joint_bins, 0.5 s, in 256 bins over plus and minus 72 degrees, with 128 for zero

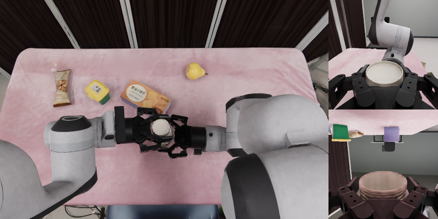R joints 24 29 -21 -143 99 81 -33, 395 12 145, 4 100 2, -100 4 0, 85. L joints -27 0 20 -153 -99 108 108, 397 -18 223, 14 -97 -21, -99 -14 0, 54. Camera 212 -18 839, 37 2 -93, 2 -100 -1

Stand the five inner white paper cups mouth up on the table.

128 128 128 128 128 128 128 216 128 128 128 128 128 128 128 163
